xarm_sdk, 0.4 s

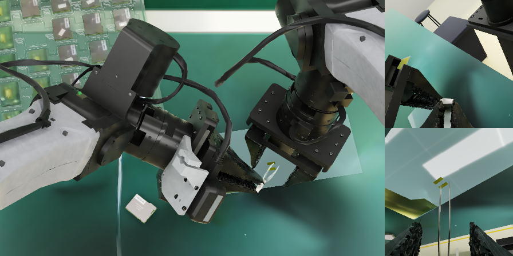R 223 -129 49, -31 22 -93, -57 -82 -1, 43. L 193 -95 103, -33 -88 -34, -68 47 -56, 9. Camera -7 3 854, 33 -4 -94, -2 -100 4
right.set_servo_cartesian([222.8, -129.3, 49.4, -179.7, 21.9, -34.4])
right.set_gripper_position(386)
left.set_servo_cartesian([193.3, -94.9, 102.8, -121.3, -49.3, -175.9])
left.set_gripper_position(77)

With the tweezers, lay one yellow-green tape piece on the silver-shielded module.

right.set_servo_cartesian([224.3, -128.8, 48.3, -179.3, 21.6, -34.2])
right.set_gripper_position(383)
left.set_servo_cartesian([193.2, -94.9, 102.9, -121.3, -49.4, -175.9])
left.set_gripper_position(0)
